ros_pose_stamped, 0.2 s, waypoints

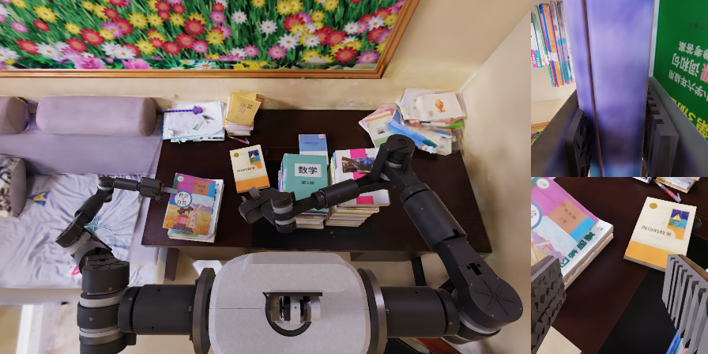R 383 105 347, 59 41 -70, 55 -84 -3, 49. L 477 458 145, -6 -95 -31, 2 31 -95, 19. Camera -7 40 1342, 43 1 -91, 1 -100 -1
right_pose: {position: {x: 0.3834, y: 0.1053, z: 0.3472}, orientation: {x: -0.885, y: -0.258, z: -0.367, w: 0.126}}
right_gripper: {position: 0.0490}
left_pose: {position: {x: 0.4769, y: 0.4578, z: 0.1446}, orientation: {x: -0.023, y: -0.809, z: 0.587, w: 0.018}}
left_gripper: {position: 0.0188}

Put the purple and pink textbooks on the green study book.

right_pose: {position: {x: 0.3708, y: 0.1249, z: 0.2943}, orientation: {x: -0.868, y: -0.302, z: -0.368, w: 0.141}}
right_gripper: {position: 0.0352}
left_pose: {position: {x: 0.4762, y: 0.4544, z: 0.1259}, orientation: {x: -0.020, y: -0.809, z: 0.587, w: 0.016}}
left_gripper: {position: 0.0000}
